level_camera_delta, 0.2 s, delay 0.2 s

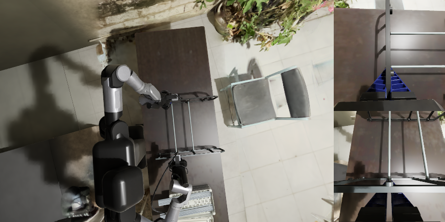R 65 1302 -237, -6 84 54, 99 0 11, 11. L 22 1301 153, 50 87 2, 11 -4 -99, 9. Camera 1428, -1 100 6, 100 1 0

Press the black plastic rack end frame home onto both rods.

R499499509501500500489 L501499490499501500491
